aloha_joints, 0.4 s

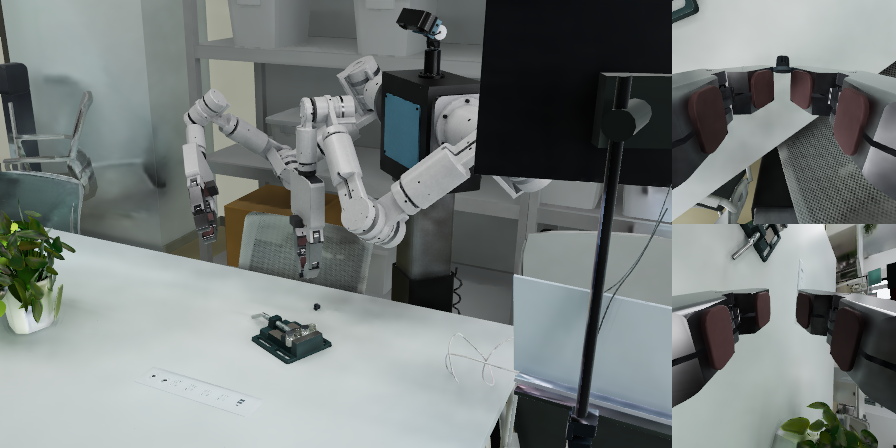R joints 149 -84 75 69 73 -93 59, 606 -86 193, 10 86 -51, 40 43 81, 38. L joints -134 -115 157 -95 -41 127 -96, 356 13 82, 0 0 -100, 1 -100 0, 20. Camera 903 1738 885, -32 -88 -34, -94 34 0
[-2.335, -2.013, 2.749, -1.660, -0.714, 2.209, -1.673, 0.20, 2.604, -1.460, 1.311, 1.206, 1.283, -1.616, 1.024, 0.38]

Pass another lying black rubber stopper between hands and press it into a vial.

[-2.548, -1.949, 2.618, -1.545, -0.855, 2.170, -1.460, 0.20, 2.604, -1.460, 1.311, 1.206, 1.283, -1.616, 1.024, 0.38]
